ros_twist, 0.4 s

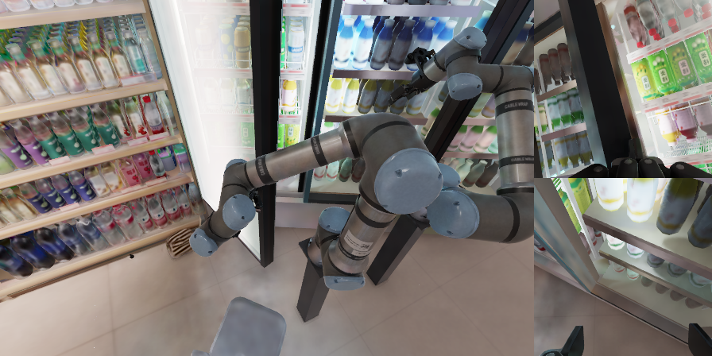R 266 -176 617, 48 1 -87, 0 -100 -1, 88. L 208 456 454, 62 -72 -31, 79 57 25, 0. Camera -378 680 1166, 63 -29 -72, -42 -91 0

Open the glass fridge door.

right_twist: {linear: {x: 0.000, y: 0.000, z: 0.000}, angular: {x: 0.00, y: 0.00, z: 0.00}}
right_gripper: {position: 0.088}
left_twist: {linear: {x: 0.081, y: -0.192, z: -0.011}, angular: {x: 0.23, y: -0.14, z: -0.77}}
left_gripper: {position: 0.000}
